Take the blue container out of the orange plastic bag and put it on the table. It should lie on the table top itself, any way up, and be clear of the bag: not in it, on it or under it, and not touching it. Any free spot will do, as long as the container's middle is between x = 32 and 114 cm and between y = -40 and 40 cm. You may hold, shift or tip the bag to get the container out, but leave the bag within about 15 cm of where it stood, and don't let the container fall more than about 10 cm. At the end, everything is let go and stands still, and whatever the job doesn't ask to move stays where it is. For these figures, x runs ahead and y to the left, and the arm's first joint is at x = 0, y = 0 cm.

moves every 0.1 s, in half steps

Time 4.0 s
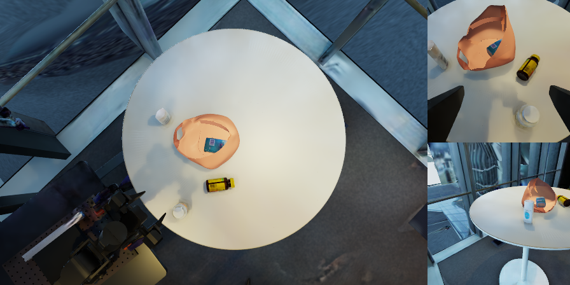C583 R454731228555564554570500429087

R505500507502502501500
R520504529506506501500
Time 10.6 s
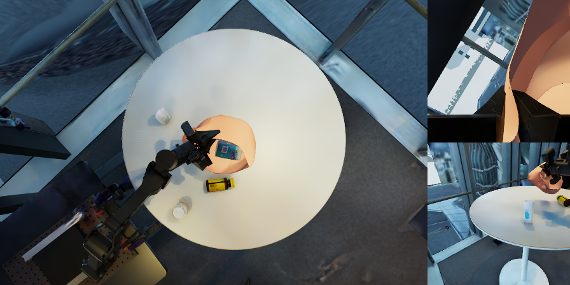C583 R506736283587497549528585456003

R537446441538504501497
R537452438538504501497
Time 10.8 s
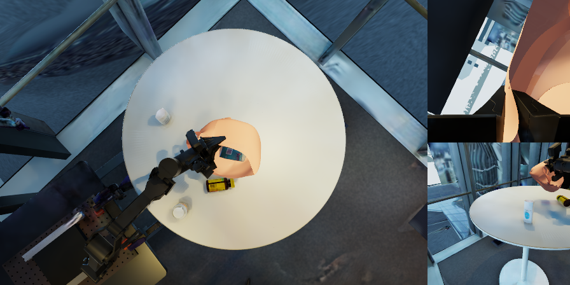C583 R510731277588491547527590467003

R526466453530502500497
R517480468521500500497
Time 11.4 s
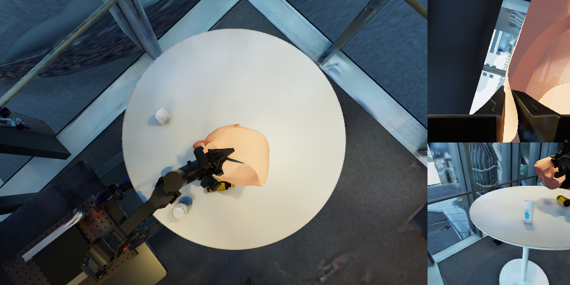C583 R516726268589482542526595485003

R510490482512500500497
R513492477514500499497
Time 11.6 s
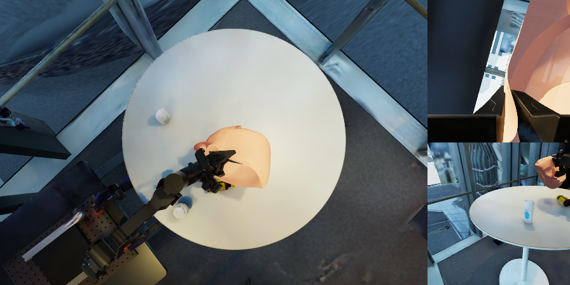C583 R516724266589480541527596488003

R514492474514500499497
R515494472516500500497
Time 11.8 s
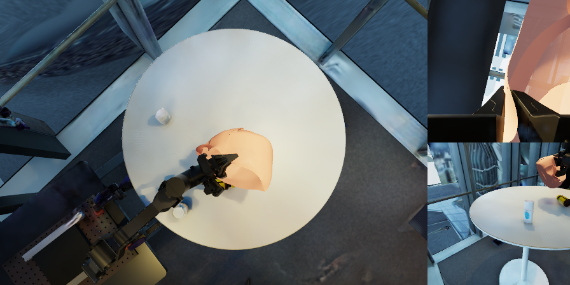C583 R518724263589478540526596494003

R514492474516500500497
R510494482512500500497
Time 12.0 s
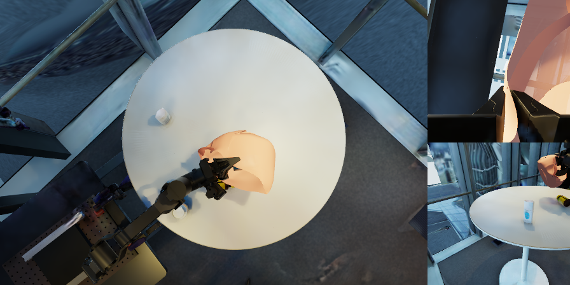C583 R520723261589476538527596499003

R510498482509500500497
R512498479512498500497
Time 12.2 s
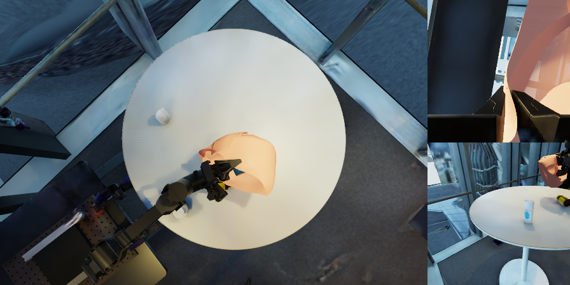C583 R520723260589475538527596501003

R516498475514498499497
R516498475516498500497
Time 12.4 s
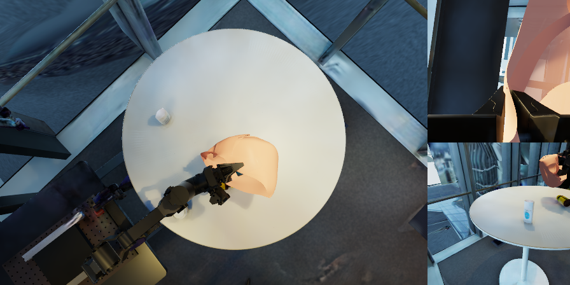C583 R522723257589473537527596507003

R514496475516498500497
R509498484511500501497
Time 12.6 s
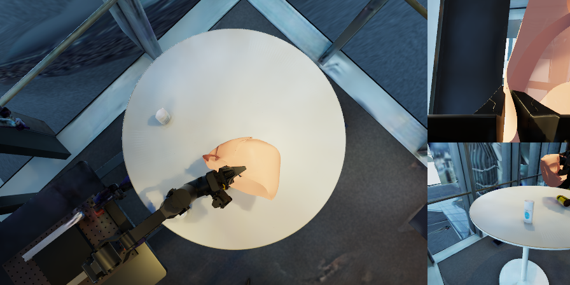C583 R524723254589471535527596512003

R509498484512500500497
R511500481514498499497
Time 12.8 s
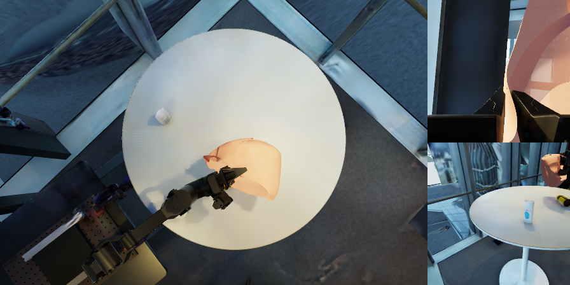C583 R524723253589470534527595515003

R514502474514498499497
R515504472516498500497
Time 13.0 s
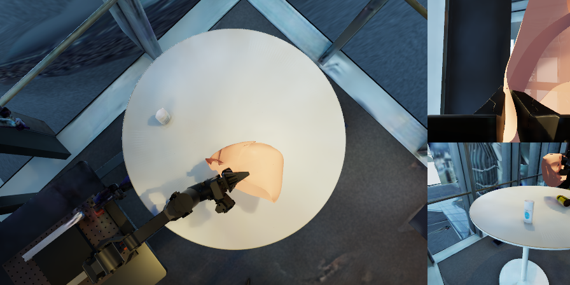C583 R526723250589468532527594521003

R514502475516498500497
R514502475516498500497
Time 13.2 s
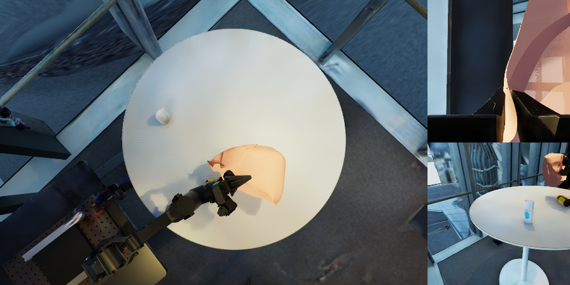C583 R528723248589466531527593526003

R515506476515496502497
R514506474516496500497
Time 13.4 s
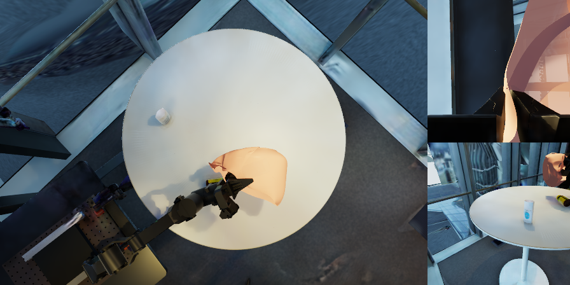C583 R529724245588464530526591532003

R514504474516496500497
R514506475516498500497
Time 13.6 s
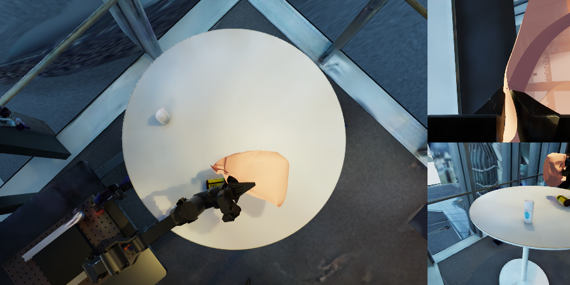C583 R531724242588463529526589537003

R514508478515498502497
R514508478516496500497
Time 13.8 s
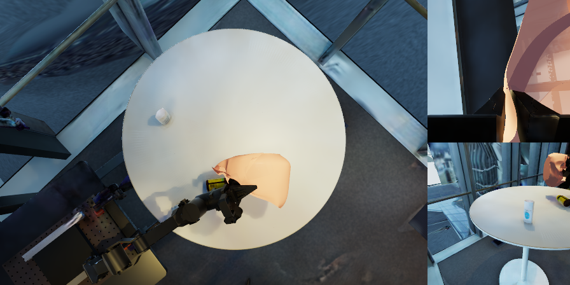C583 R532725240588462527525587542003

R515508476516494500497
R515508476516496500497
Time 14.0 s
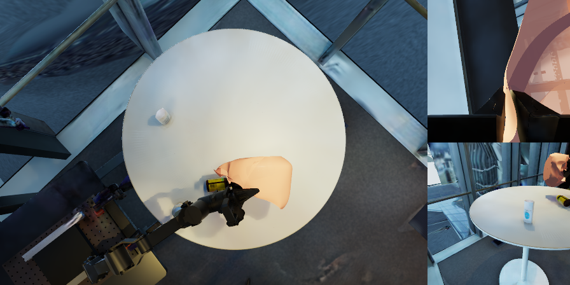C583 R534727238588460526525585547003

R513506477514496499497
R513508477514496499497
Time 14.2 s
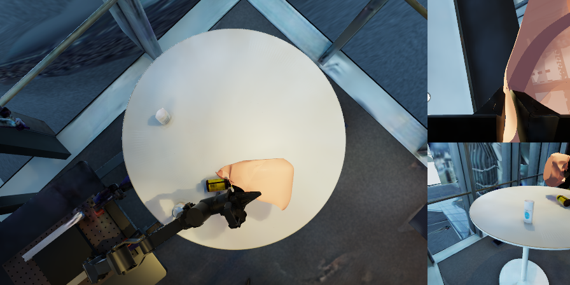C583 R535727235588459525524582552003

R514512478515496502497
R514512478517496502497
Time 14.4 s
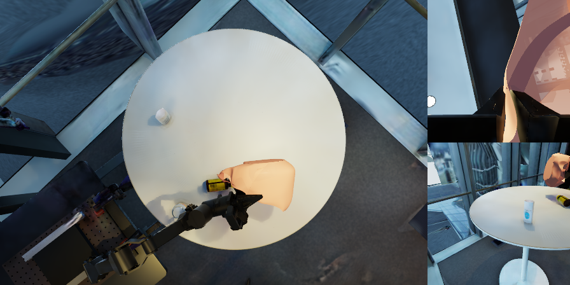C583 R536729233588458524523580556003

R513510480518494501497
R512510482514494499497
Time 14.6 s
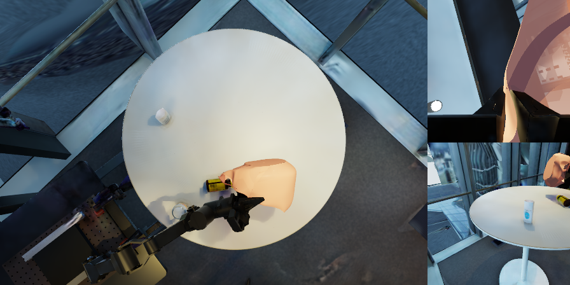C583 R538730231587457523522576561003

R511510483513494501497
R512512482515494502497
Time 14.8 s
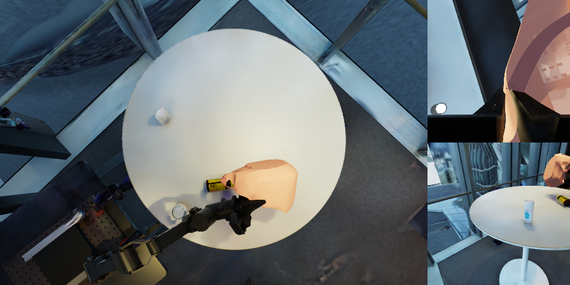C583 R539732229587456522520573565003

R513514480515494502497
R515516481518494501497
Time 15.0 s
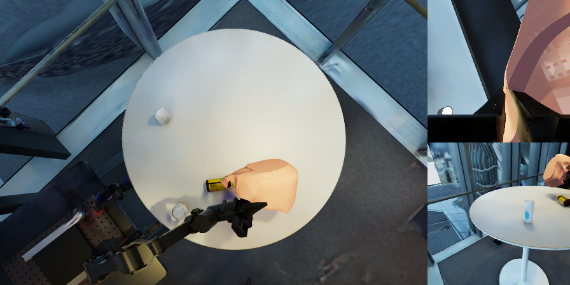C583 R540733227587456521519569570003

R511510483513496501497
R511512483513494501497
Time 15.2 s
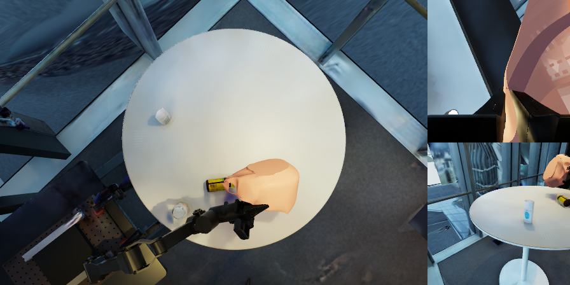C583 R542735226587455520517566573003

R513514484515494502497
R514520483517492502497
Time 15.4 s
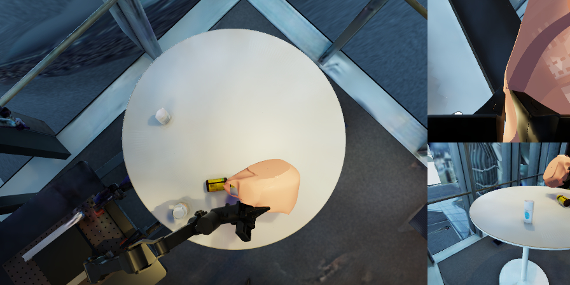C583 R543737224587455519515562577003

R514518483517492502497
R509512489511494501497
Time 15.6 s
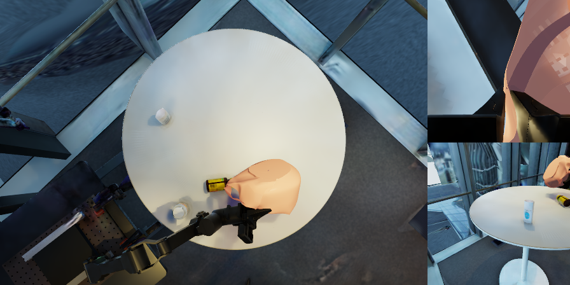C583 R544739222587455519513558581003

R510512490512494502497
R511516488517492502497
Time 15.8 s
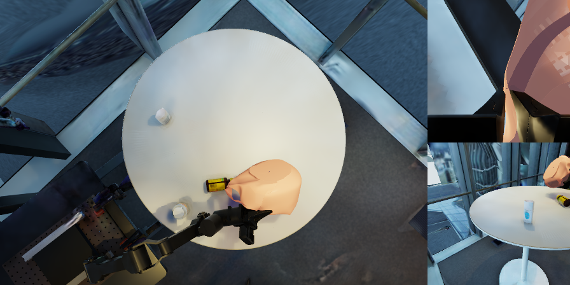C583 R545739221587454518512556582003

R514520487519492503497
R513518484517492502497
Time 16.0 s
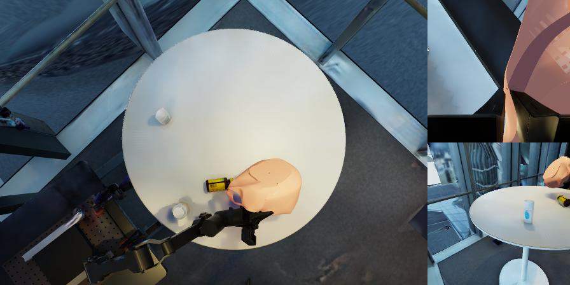C583 R546742220587455518508549587003

R514520487519490503497
R513520489519490503497
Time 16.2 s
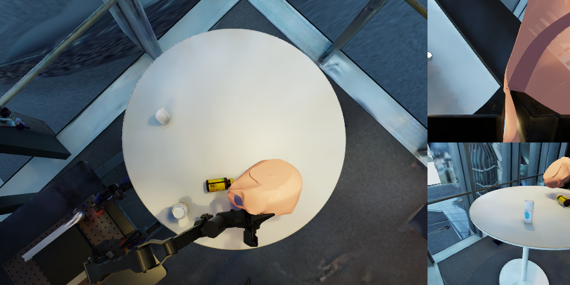C583 R548744218587455517505543590003

R512518491519492503497
R509516491516492504497
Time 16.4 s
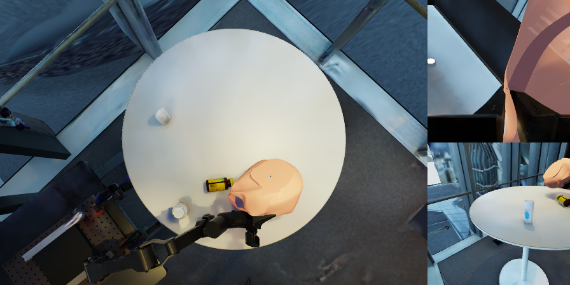C583 R549747217588455517502538592003

R506508494510494503497
R505508496508494502497
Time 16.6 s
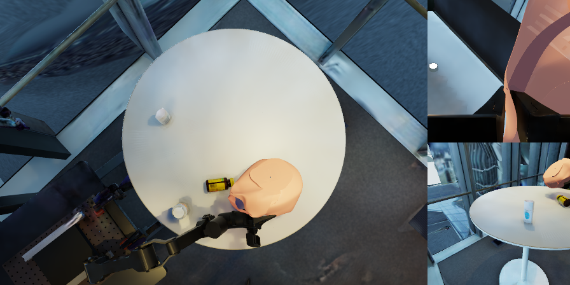C583 R549748217588455517500534594003

R506512497511494501497
R508514498512494502497
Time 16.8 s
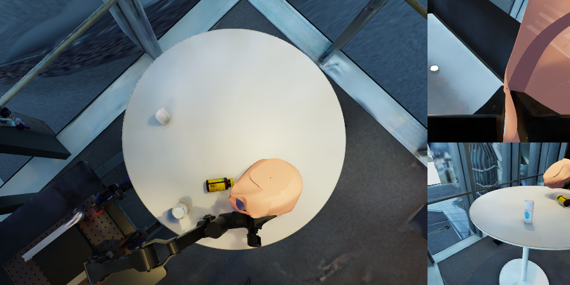C583 R550749216588455517498531595003

R506510497513492505497
R506508494511494504497
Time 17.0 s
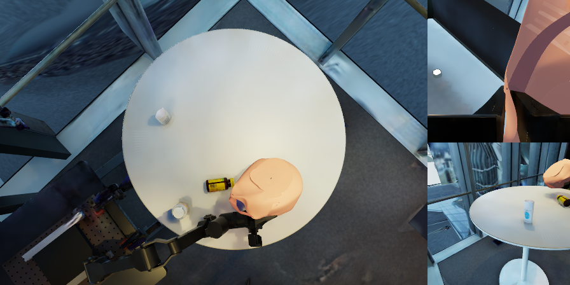C583 R551750216588456517495527596003

R504508497510494503497
R505508498510494503497
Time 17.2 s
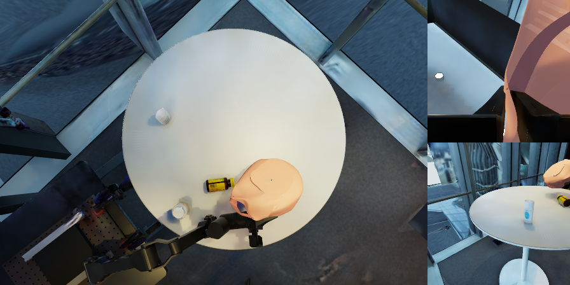C583 R551751215589457516494523597003

R505508498510494503497
R504506500510494503497
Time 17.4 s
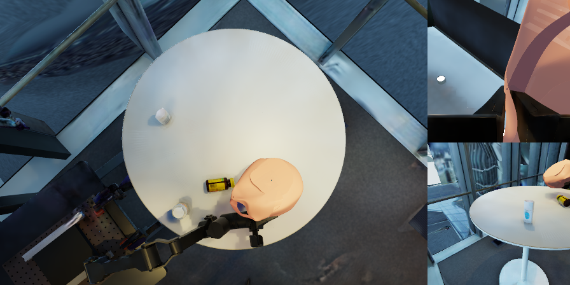C583 R552752215589457517491520598003

R504506500511494504497
R504504500511494504497
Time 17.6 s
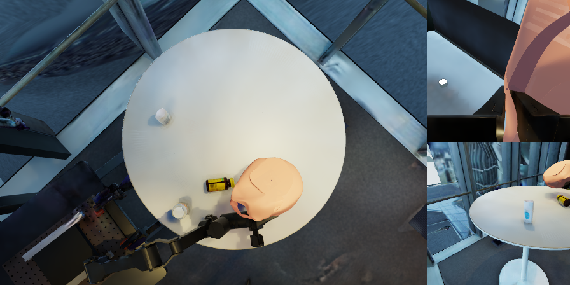C583 R552753215589458517490517598003

R505504498510494503497
R503502499506496501497
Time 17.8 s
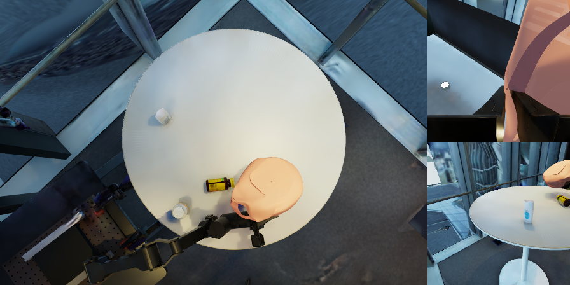C583 R553754215589458517488513598003

R503502499508496502497
R502504501511494504497
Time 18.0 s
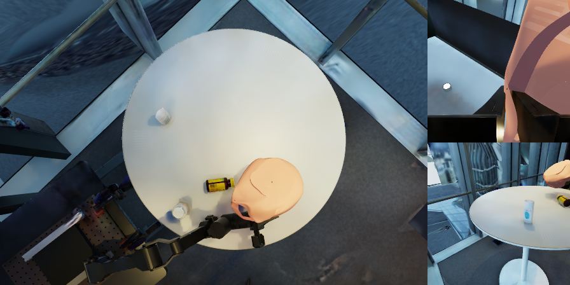C583 R553754215590459517486510599003

R504508500512492507497
R505508498512492507497
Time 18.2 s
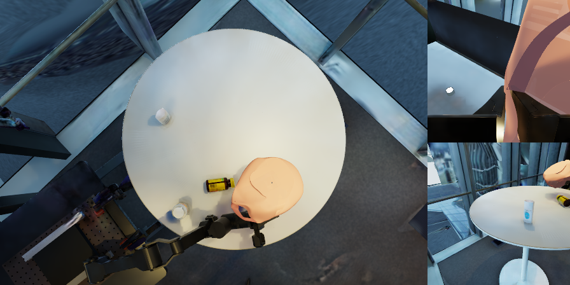C583 R553755215590460517484505599003

R504506500511494504497
R502504501508496502497
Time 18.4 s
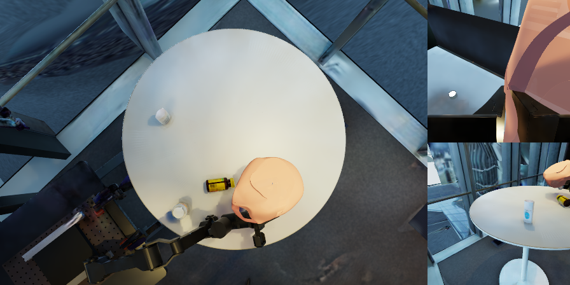C583 R554756215590461517482501598003

hold
hold
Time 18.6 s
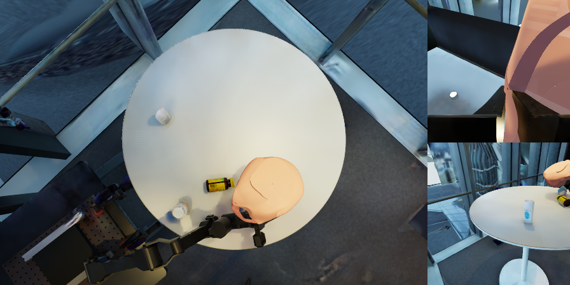C583 R554756215590461517481500598003

hold
hold
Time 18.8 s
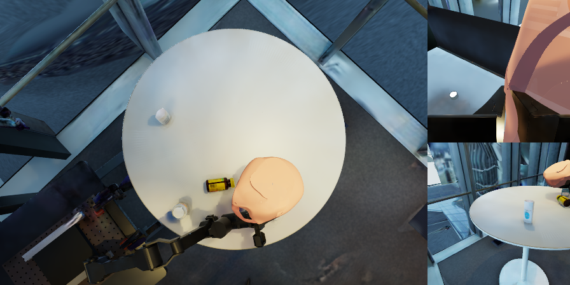C583 R554756215590461517481500598003

hold
hold
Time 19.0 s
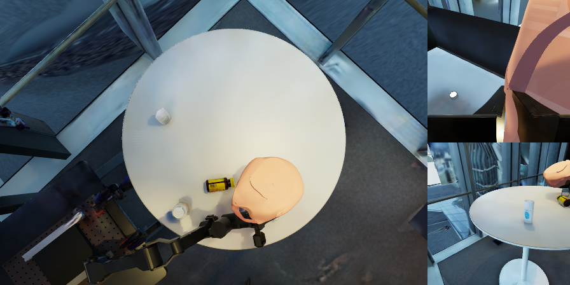C583 R554756215590461517481500598003

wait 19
R500488500498500499497
R498478499496502498497
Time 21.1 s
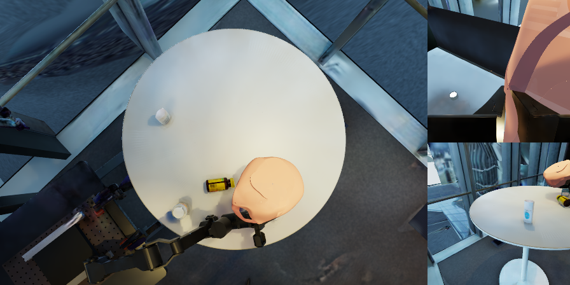C583 R554755215590461517481501598003

R494462499484510491497
R489454499475516488497
